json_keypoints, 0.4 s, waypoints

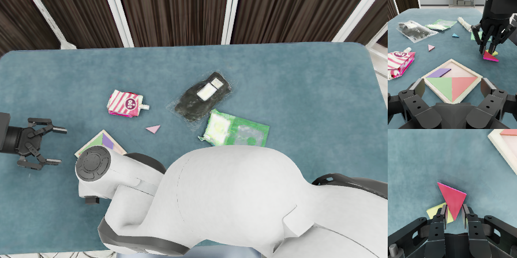R 348 183 26, 0 -1 -100, 98 19 0, 22. L 449 396 88, 9 -89 -45, -99 -10 0, 85. Camera 241 -13 833, 37 4 -93, 10 -100 0
{"right": {"points": [348.3, 183.2, 146.2, 327.4, 178.4, 26.3, 369.1, 186.6, 26.2]}, "left": {"points": [437.7, 502.6, 142.1, 396.4, 390.6, 88.2, 500.8, 401.5, 87.9]}}

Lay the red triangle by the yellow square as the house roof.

{"right": {"points": [348.4, 183.1, 146.2, 320.2, 176.8, 26.2, 376.6, 187.9, 26.1]}, "left": {"points": [437.7, 502.5, 142.2, 396.5, 390.5, 88.4, 500.9, 401.4, 88.0]}}
